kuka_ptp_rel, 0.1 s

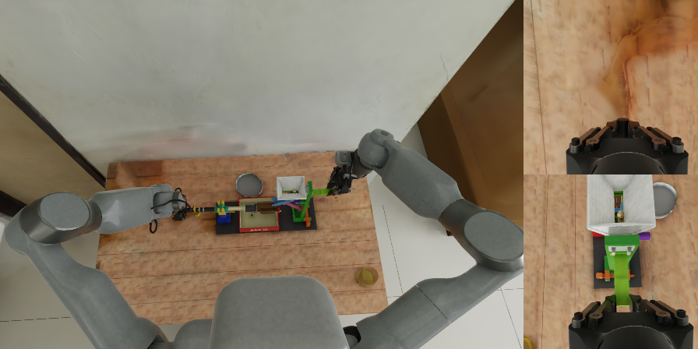R joints 69 40 -117 89 49 -16 -63, 493 -266 217, 0 25 -97, 100 0 0, 20. L joints 119 59 -48 -101 121 -20 -17, 492 248 85, 23 -1 -97, 97 0 23, 16. Camera 48 -18 1272, 44 -2 -90, -4 -100 0

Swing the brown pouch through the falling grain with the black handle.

R: GRIP(0.0)
L: PTP_REL {A1 0.08, A2 -0.01, A3 -0.14, A4 -0.27, A5 -0.41, A6 -0.65, A7 0.37}
L: GRIP(0.0)
